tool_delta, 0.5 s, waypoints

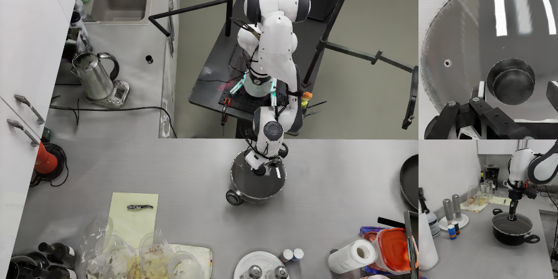R 225 1365 560, 1 100 0, 100 -1 -8, 72. Camera 1518, 0 89 46, 100 0 0

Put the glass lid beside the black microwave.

R503496503501499503446
